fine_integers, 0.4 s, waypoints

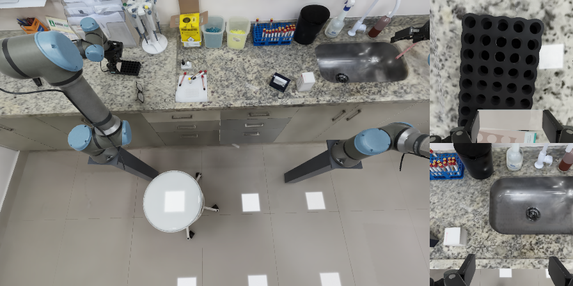R 363 -715 399, 47 2 -88, 2 -100 -1, 87. L 524 651 38, 3 0 -100, -100 -1 -3, 75. Camera -309 27 1039, 32 2 -95, 2 -100 -1
36349,-71470,39926,-30285,-265,-7582,8740,52394,65081,3777,-22127,21962,-355,7455

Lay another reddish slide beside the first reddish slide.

36349,-71470,39932,-30285,-265,-7583,8743,47587,76189,3899,-22563,21566,-184,7322
